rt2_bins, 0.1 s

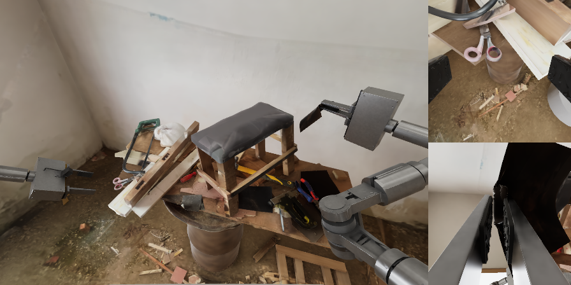R 650 -366 400, 78 62 -8, -1 -11 -99, 8. L 576 492 91, 37 -67 -64, -88 -48 0, 89. Base. Head 0 40. Camera 57 2 731, 77 0 -64, 0 -100 0

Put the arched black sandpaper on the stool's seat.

0 128 134 131 132 127 128 255 128 128 128 128 128 128 16 128 128 128 128 128
